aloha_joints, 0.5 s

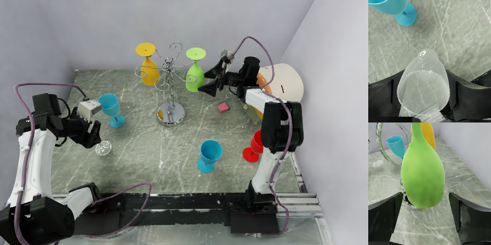R joints 3 115 78 28 -72 -2, 473 -118 216, 26 97 -5, 96 -26 -11, 86. L joints 18 62 56 -60 29 47, 228 317 172, 50 -36 -79, -57 -82 1, 68. Camera -124 -4 854, 52 -4 -86, -1 -100 4
[0.310, 1.082, 0.979, -1.048, 0.501, 0.817, 0.78, 0.057, 2.004, 1.353, 0.488, -1.254, -0.039, 0.99]

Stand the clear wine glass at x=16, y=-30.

[-0.101, 0.970, 0.887, -0.932, 0.258, 0.396, 0.30, -0.020, 1.869, 1.414, -0.081, -1.271, -0.432, 1.00]
